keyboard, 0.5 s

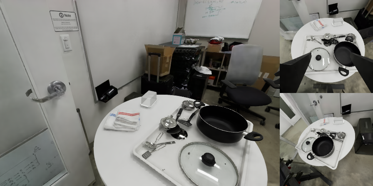R 440 156 401, -53 70 48, 67 1 74, 86. Camera 588, 0 47 88, 100 0 0

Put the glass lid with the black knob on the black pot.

> a86 f143 w21 k5 q5 l6
